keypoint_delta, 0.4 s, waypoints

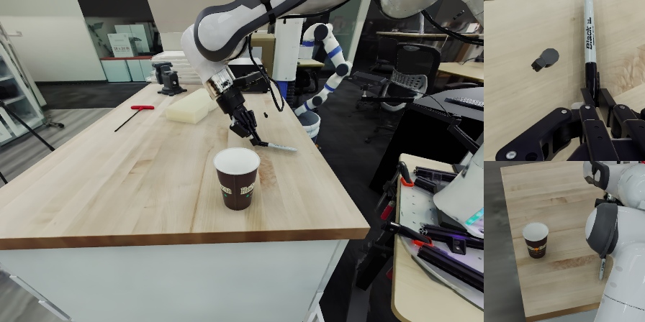R 41 296 546, 53 80 -26, -39 -4 -92, 14. Camera 317, 0 56 83, 100 1 0

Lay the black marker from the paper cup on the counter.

R497504500495501493506503518
